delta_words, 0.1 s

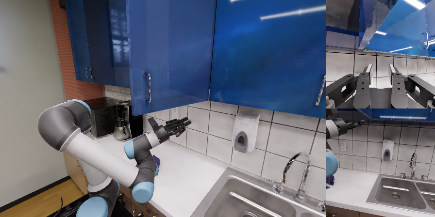R 107 256 690, 88 -37 28, 30 1 -95, 30. Camera 751, 0 27 96, 100 0 0

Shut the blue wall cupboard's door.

R right 2 up 17 near 16 tipaway 3 ccw 6 tipright 6 close 1
